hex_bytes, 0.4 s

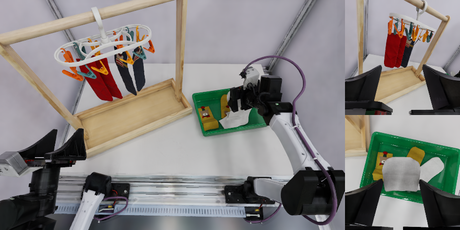R 277 664 474, -28 60 75, 93 -2 36, 77. L -302 460 221, 2 -33 95, 95 -29 -12, 87. Camera 864, -1 86 52, 100 1 0

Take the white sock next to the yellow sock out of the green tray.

A107FF6CB81085980E2BD800800800800800800000
